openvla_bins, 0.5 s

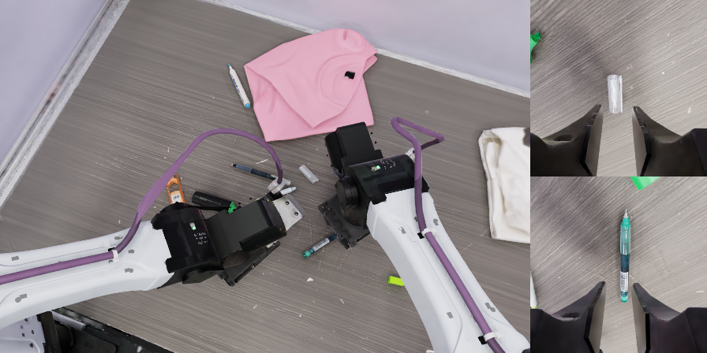R 126 86 698, 15 22 96, 54 80 -27, 27. L -47 137 695, 27 12 96, 62 74 -27, 28. Camera 740, -1 -34 -94

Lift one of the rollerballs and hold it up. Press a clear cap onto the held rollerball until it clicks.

128 131 137 127 128 126 77 129 131 137 128 128 128 80
